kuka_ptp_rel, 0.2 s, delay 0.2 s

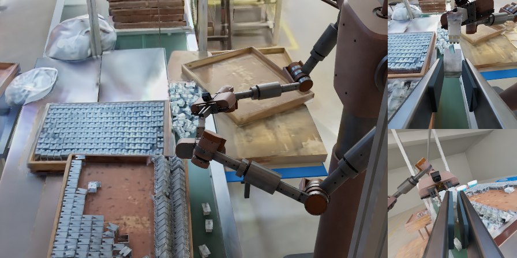R joints 119 -89 -104 -62 114 55 -80, 553 -34 237, 41 89 22, 88 -32 -34, 4. L joints -131 -85 117 -72 -81 81 67, 570 79 219, -9 -90 -43, -100 10 0, 20. Camera 705 1507 1312, -6 -80 -59, -100 8 0

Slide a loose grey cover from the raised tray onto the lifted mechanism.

R: PTP_REL {A1 0.25, A2 0.66, A3 -1.44, A4 -0.06, A5 1.47, A6 -0.88, A7 -0.20}
R: GRIP(0.0)
L: PTP_REL {A1 0.02, A2 -0.10, A3 -0.04, A4 0.27, A5 -0.09, A6 0.06, A7 0.28}
L: GRIP(14.2)
